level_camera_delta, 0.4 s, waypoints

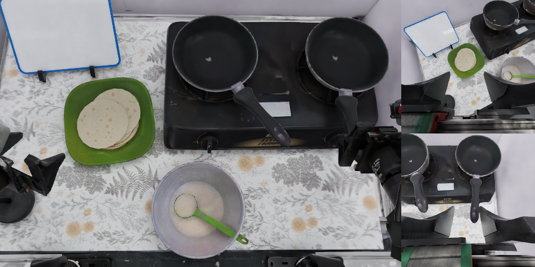R 337 572 151, 3 54 84, 100 -3 -1, 61. L -287 556 123, 37 43 82, 91 0 -41, 92. Camera 852, 3 96 26, 100 -3 0

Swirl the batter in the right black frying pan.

R533511524510509502501 L500500500500500500501
